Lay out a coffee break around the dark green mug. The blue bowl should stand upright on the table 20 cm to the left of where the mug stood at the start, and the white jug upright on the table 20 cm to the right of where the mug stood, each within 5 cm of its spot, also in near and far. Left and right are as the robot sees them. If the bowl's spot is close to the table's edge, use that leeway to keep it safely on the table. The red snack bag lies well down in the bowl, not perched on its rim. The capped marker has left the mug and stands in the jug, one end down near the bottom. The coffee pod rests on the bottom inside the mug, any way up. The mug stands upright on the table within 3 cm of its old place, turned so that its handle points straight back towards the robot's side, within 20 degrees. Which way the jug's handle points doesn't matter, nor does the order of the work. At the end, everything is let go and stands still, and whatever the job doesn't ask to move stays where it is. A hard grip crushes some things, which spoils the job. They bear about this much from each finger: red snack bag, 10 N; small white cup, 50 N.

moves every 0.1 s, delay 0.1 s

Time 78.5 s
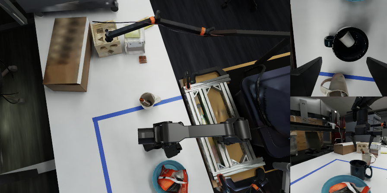C574 R522722264501600501406501465070

R503498500
hold
hold
hold
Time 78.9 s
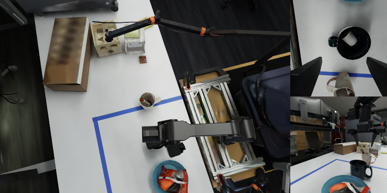C574 R524720265500600500405500469070

hold
hold
hold
hold
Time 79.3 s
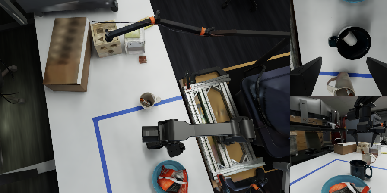C574 R524720265500600500405500469070

hold
hold
hold
hold
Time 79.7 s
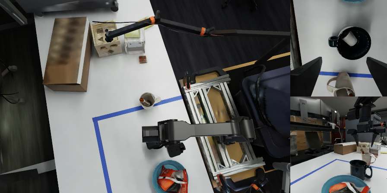C574 R524720265500600500405500469070

hold
hold
